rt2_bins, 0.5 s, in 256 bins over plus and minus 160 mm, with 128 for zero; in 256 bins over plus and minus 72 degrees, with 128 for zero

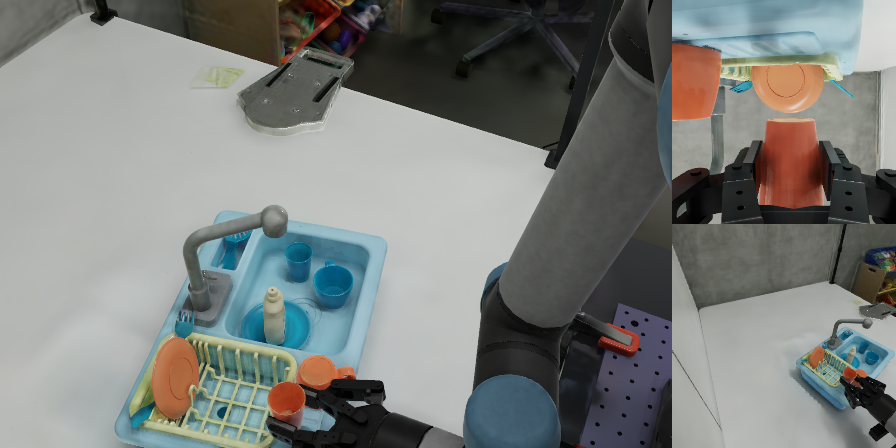R 436 185 173, 98 -1 -18, 1 100 0, 35. Camera 215 508 887, 31 -61 -73, -89 -46 0

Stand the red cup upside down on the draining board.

0 129 128 128 109 128 131 254
